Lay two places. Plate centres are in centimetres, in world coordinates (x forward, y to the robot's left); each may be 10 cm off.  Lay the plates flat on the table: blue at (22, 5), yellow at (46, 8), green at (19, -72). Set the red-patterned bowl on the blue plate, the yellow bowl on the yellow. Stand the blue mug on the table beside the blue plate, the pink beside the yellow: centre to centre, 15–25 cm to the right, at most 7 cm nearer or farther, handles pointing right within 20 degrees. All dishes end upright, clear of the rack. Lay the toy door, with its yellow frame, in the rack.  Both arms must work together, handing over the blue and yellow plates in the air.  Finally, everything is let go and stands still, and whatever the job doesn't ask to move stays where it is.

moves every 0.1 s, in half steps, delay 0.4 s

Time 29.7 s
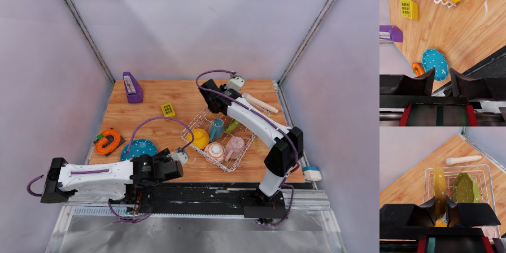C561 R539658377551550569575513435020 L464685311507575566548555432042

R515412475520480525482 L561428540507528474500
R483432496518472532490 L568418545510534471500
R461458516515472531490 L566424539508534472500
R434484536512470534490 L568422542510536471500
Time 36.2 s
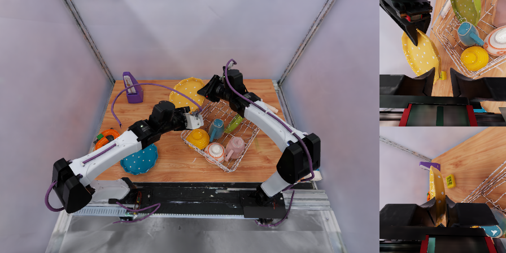C561 R508648380446546571567574503018 L495659354565547560519566427042

L508494509
L505498506
L503498503
hold
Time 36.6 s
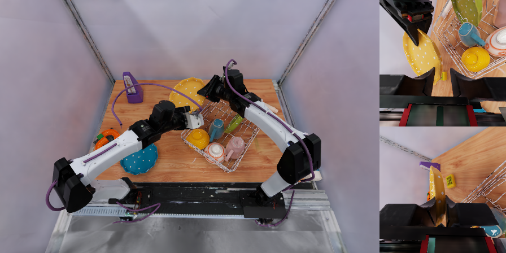C561 R508648380447546571567574503018 L495658354565546561520567428042

hold
hold
hold
L502502499498502501460
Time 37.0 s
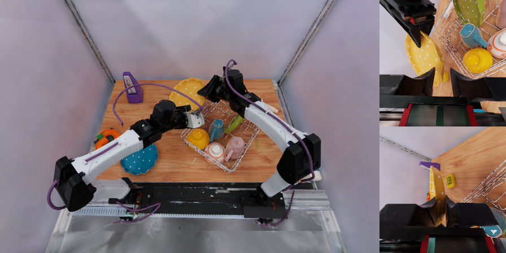C561 R508648379447546571567574503018 L496658356565544561520568429042

L502502499498500501460
L500502500498500501472
L500500500500500500495
L500500500500500500495
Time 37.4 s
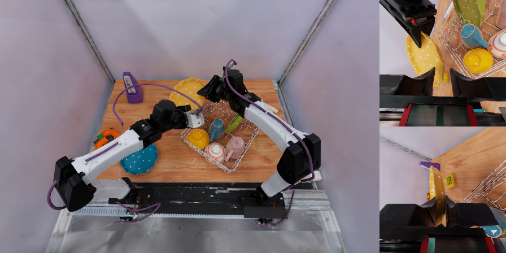C561 R508648379447546571567574503018 L496658356566544561520568430036

L500500500500500500495
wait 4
R500500500498500501540
R500500500498500501540
R503498497499500498540
R511512494495500494531 L501478504506500495495
R532496482495500494527 L480490516509498495496
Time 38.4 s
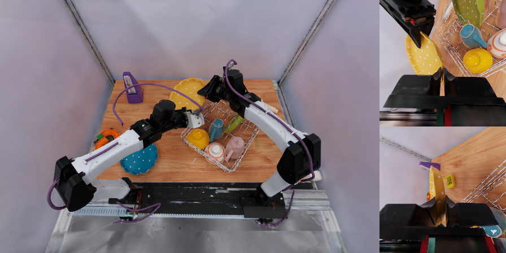C561 R508648380447546571567574503020 L496658355566544561519568429006

R554484468494502492518 L460504530509494495496
R556496467491502492500 L463496533512494493496
R558502457490496485500 L453498534509484498496
R556528452485490476500 L452486536512478498496
